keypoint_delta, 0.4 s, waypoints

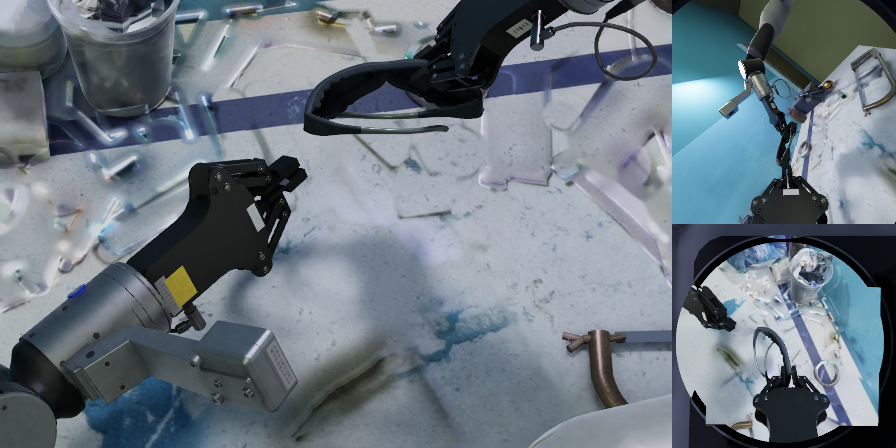R 143 572 487, -47 88 10, 17 -1 98, 11. L 37 578 385, 66 1 75, 45 79 -41, 1. Camera 754, 11 85 51, 99 -12 0

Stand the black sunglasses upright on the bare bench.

R515518478484478571485470547 L508506499490489510489501508
